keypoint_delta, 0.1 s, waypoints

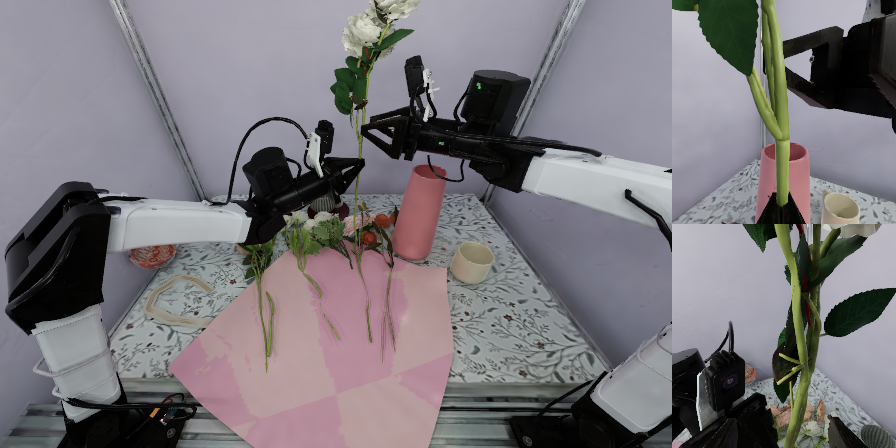R 65 157 468, -92 -3 39, 39 3 92, 55. L 44 237 476, 88 -20 43, 44 -1 -90, 2. Camera 579, -1 64 77, 100 1 0

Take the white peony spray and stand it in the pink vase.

R491485502501497511506495508 L500497501497496502501495494
